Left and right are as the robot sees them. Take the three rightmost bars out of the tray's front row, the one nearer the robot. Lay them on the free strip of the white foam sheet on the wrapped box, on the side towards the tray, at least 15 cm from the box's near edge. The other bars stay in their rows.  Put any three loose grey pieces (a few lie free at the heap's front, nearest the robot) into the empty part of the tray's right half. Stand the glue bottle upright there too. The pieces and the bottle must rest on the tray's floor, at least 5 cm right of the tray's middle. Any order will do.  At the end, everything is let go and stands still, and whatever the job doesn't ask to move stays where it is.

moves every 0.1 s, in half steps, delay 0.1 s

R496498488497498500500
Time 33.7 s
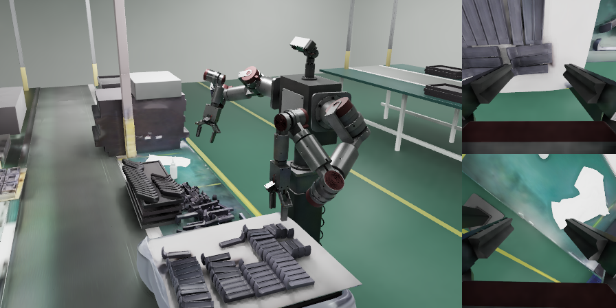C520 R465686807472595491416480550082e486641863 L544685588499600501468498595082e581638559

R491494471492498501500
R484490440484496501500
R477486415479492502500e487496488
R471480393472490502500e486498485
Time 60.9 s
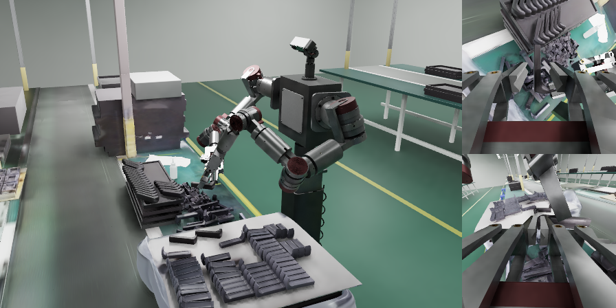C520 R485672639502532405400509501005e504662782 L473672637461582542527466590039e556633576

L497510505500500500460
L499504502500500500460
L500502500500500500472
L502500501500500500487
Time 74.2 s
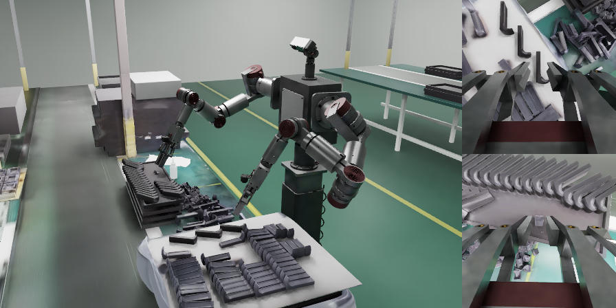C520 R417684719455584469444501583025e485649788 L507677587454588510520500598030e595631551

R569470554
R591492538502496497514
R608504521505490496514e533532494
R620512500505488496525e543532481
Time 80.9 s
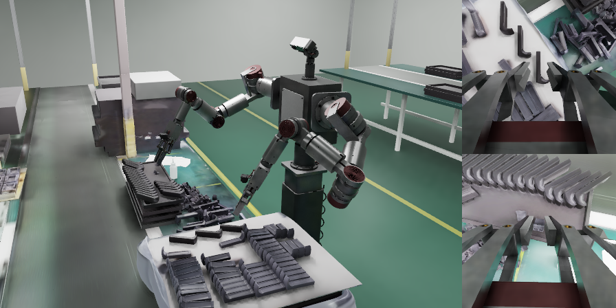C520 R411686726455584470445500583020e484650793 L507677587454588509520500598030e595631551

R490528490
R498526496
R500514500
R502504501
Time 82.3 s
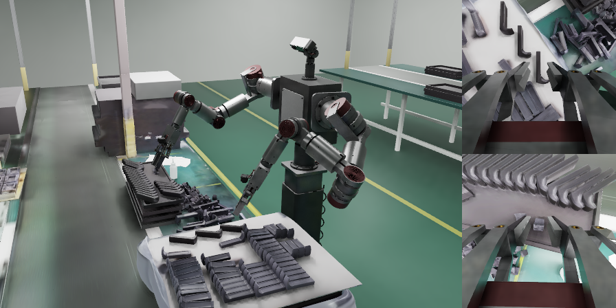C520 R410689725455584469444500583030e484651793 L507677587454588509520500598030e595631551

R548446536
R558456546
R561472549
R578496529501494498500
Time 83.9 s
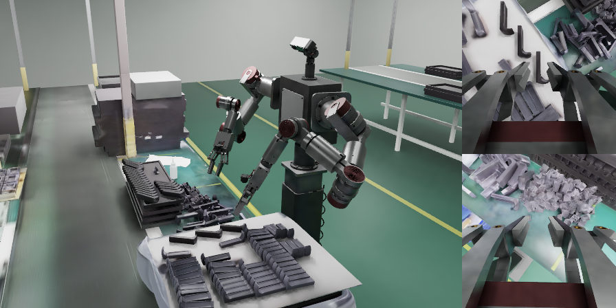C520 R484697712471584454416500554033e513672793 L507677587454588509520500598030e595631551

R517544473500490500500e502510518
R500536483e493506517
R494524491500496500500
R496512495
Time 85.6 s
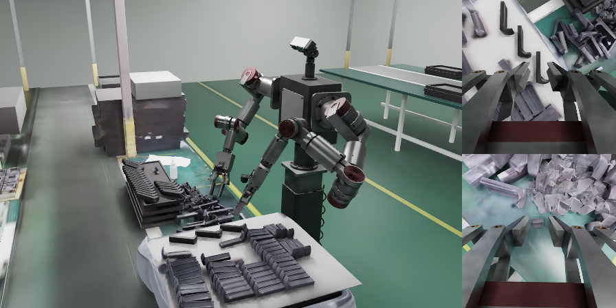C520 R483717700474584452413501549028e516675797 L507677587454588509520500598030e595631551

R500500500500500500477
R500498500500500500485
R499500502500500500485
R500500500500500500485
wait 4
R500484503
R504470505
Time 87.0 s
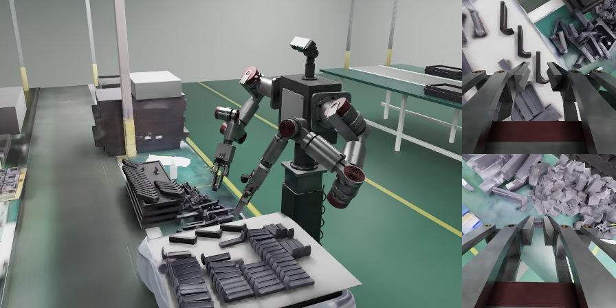C520 R483705704473584453413500550015e512672794 L507677587454588509520500598030e595631551

R416450563499518502490
R397460572499522502490
R391464577500524500490e440478533
R391464577500524500490e437474534
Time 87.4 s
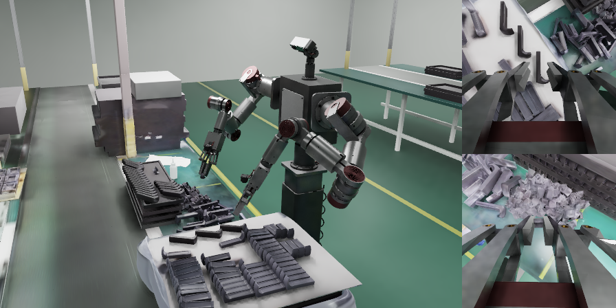C520 R464695718467584457422501563015e502668797 L507677587454588509520500598030e595631551

R388464578502522501490
R390464579502522501490
R391462577499524502490
R391462577499524502490
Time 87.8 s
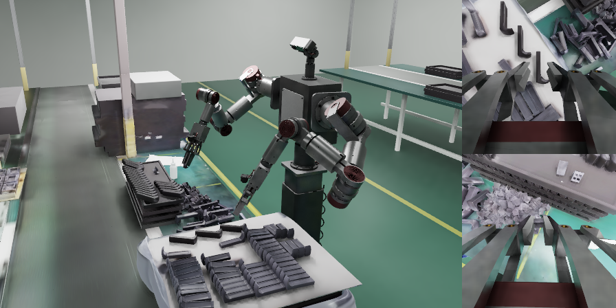C520 R444688732461584463432500573015e492663802 L507677587454588509520500598030e595631551

R393470564500522500490
R394474549500524500490
R401486511500514500490
R407498478
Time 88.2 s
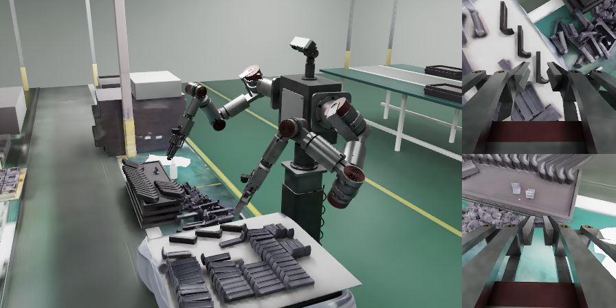C520 R423683743456584469443500582015e485657805 L507677587454588509520500598030e595631551

R423508460
R437512450
R461520462
R479524478
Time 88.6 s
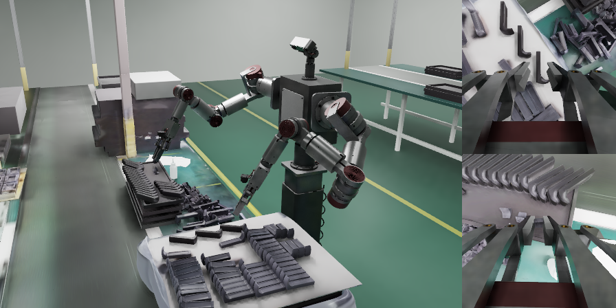C520 R408685736456584470444501583015e481651800 L507677587454588509520500598030e595631551

R491528491
R497526498
R500516500
R502506501e509506494
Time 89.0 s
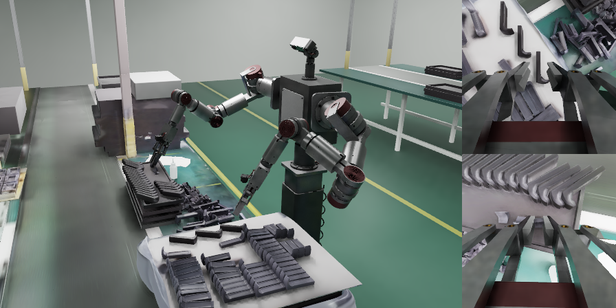C520 R406690734455584469444501583015e482651799 L507677587454588509520500598030e595631551

Re507504493
hold
hold
hold
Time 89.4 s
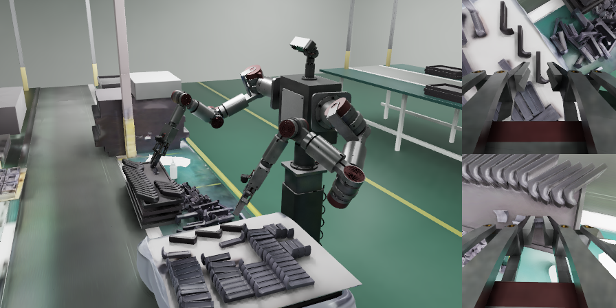C520 R406690734455584469444501583015e482652798 L507677587454588509520500598030e595631551

R500498500500500500514
R500498500500500500512
R501498498500500500510
hold
R507488505
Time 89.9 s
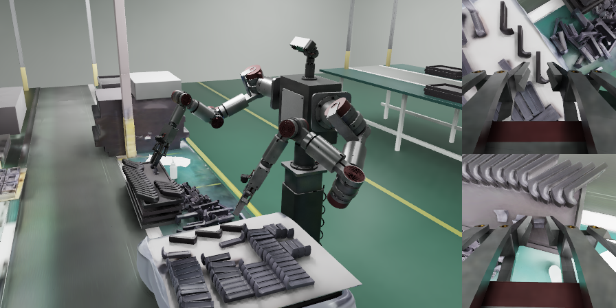C520 R406691734456584470444501583025e482652798 L507677587454588509520500598030e595631551

R511478508
R531458525e506506502
R548444539e505508506
R566458562
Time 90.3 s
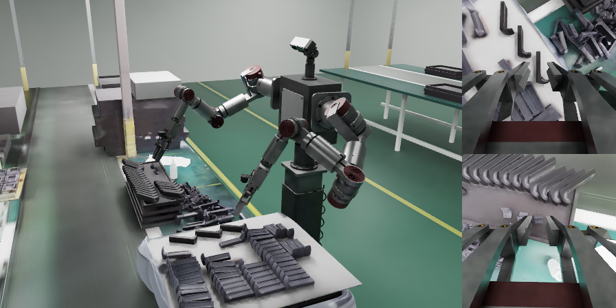C520 R411684737455584469444500583025e483653799 L507677587454588509520500598030e595631551

R581474580
R580500594497504505518
R576518596494506513518
R576534596495506511526
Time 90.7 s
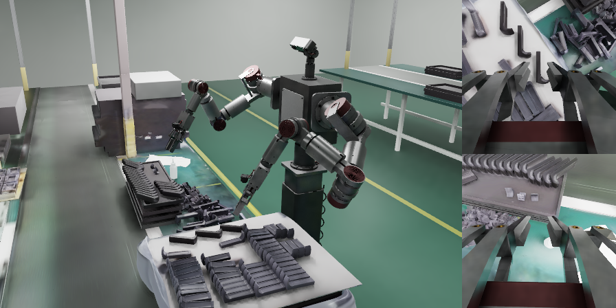C520 R426679753452582468445501584035e488660809 L507677587454588509520500598030e595631551

R571538593496506509516
R555536574496506509520
R541536559497506508512e573532591
R518540533498504503508e555520571
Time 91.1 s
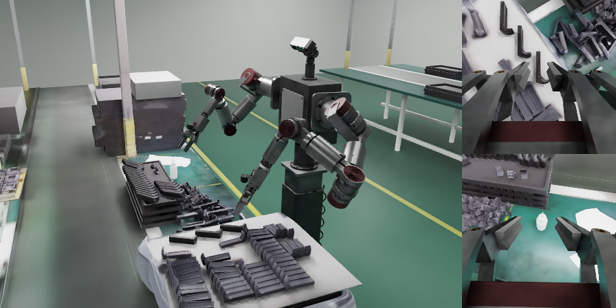C520 R439685770444575466449501586064e503672828 L507677587454588509520500598030e595631551

R498544513
R490534500
R491526496499500502500
R493512495
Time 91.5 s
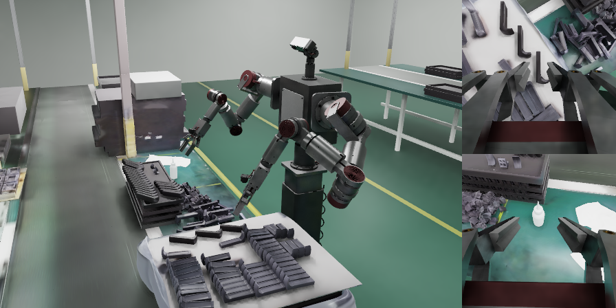C520 R438691771443575466450500586064e510674835 L507677587454588509520500598030e595631551

R500506500
hold
hold
R493512495
R487522491
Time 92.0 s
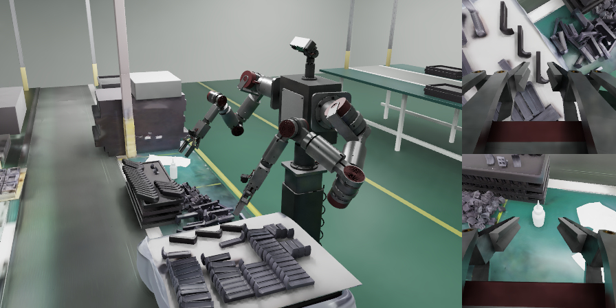C520 R437693771442574466450500586064e512675836 L507677587454588509520500598031e595631551

R476538485
R468550480
R468550480
R468546480
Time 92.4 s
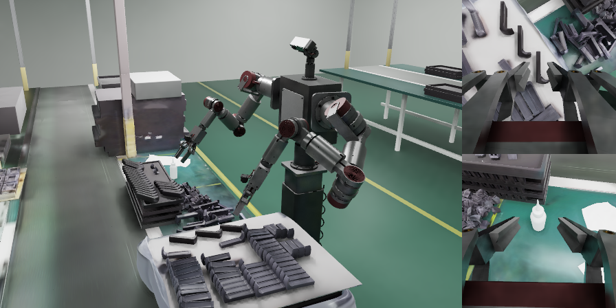C520 R431702767442574466450500586064e514676835 L507677587454588509520500598031e595631551

R467542481
R470540481
R478530487
R485520490
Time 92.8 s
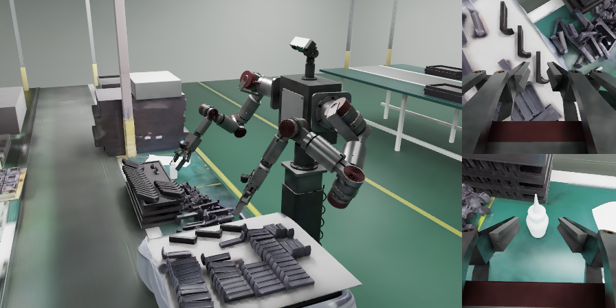C520 R426709764442574466450501587064e515676834 L507677587454588509520500598031e595631551

R492508494500502500460
R497502498500500500460
R500500500500500500460e492498504
R500500500500500500463
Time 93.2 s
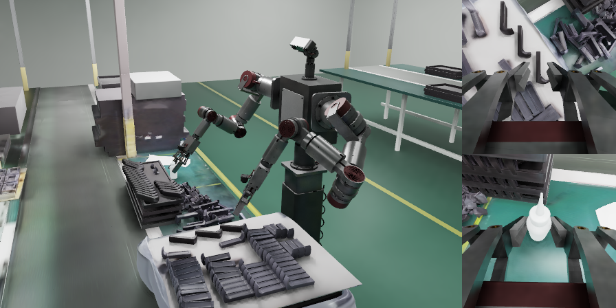C520 R424711763442574466450500587037e515676833 L507677587454588509520500598031e595631551

R500500500500500500464
R500500500500500500464
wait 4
R500484500
R500470500
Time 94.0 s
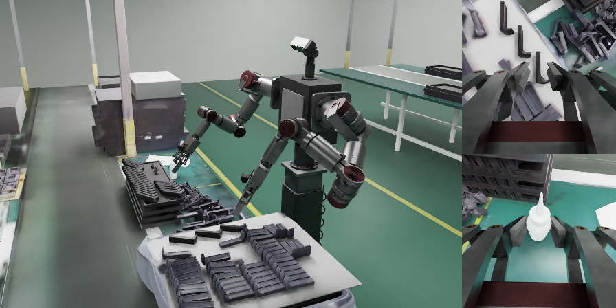C520 R424711763442574466450500587037e513676833 L507677587454588509520500598031e595631551

R498432499
R498400499
R495380497
R494374498
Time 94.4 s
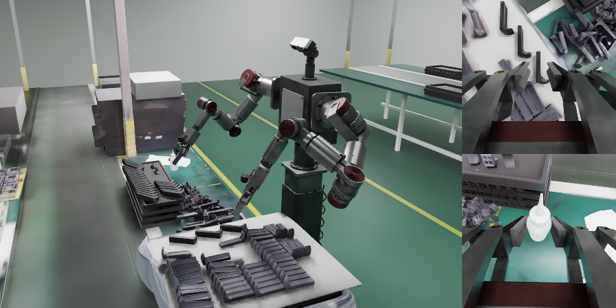C520 R425697763443575467450500587037e505673829 L507677587454588509520500598031e595631551

R484394488
R473414479
R451448458
R430474440
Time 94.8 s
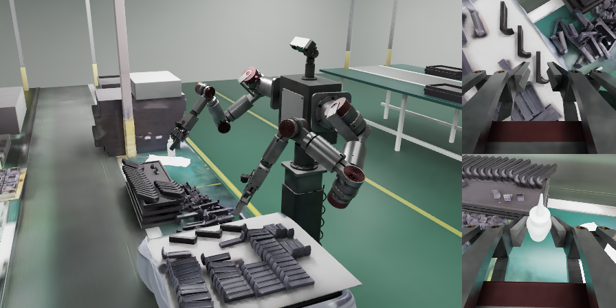C520 R420677759443575467450500587037e491664818 L507677587454588509520500598031e595631551

R421492429
R417496424e464460450
R432502437e473466461
R446504454
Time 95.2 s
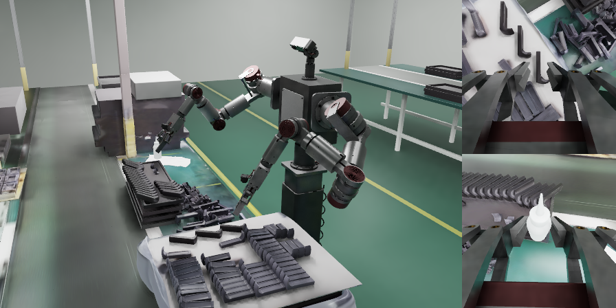C520 R405677747443575467450501587036e485658810 L507677587454588509520500598031e595631551

R473522476
R491532489
R500532497
R500524500
